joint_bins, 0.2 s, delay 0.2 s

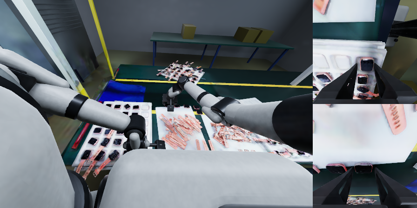R joints -39 3 -28 -57 -97 -61 -55, 601 -52 18, 20 0 -98, 2 100 1, 56. L joints -72 46 -111 -130 54 57 10, 223 113 53, 0 0 -100, -100 -10 0, 44. Torso joints 526. Base. Camera 60 56 567, 70 -2 -71, 1 -100 4

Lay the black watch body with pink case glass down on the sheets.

128 135 128 118 142 126 123 161 135 129 131 128 124 130 128 110 128 128 128 128
